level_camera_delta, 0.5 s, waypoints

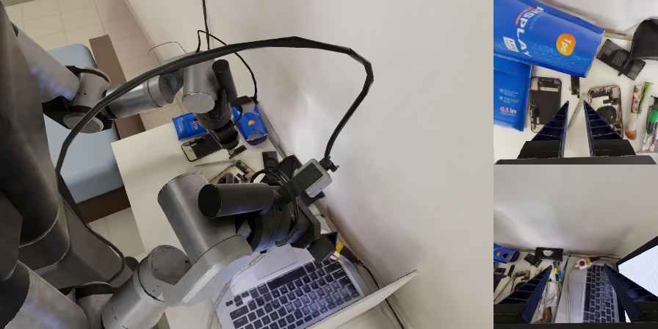R 127 537 279, 65 60 46, 56 3 -83, 103. L -53 719 571, 20 97 15, 59 0 -81, 30. Camera 761, 0 81 58, 100 0 0

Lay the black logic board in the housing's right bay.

L521524517492501511499
